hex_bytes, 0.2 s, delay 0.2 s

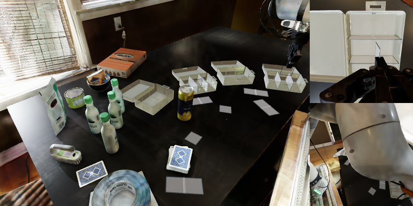R 628 433 845, 3 100 0, -32 1 -95, 1. Camera 546, -2 60 80, 100 3 0

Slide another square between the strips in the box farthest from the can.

804800804800800800FFE
